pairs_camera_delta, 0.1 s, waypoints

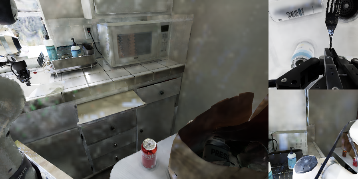R -716 -37 892, 5 87 50, -27 -47 84, 5. Camera 576, -3 -87 -50

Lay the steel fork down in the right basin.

position x=-14 y=+23 z=+34 rotation rx=-0.5 ry=+1.3 rz=+1.6 grip=-5
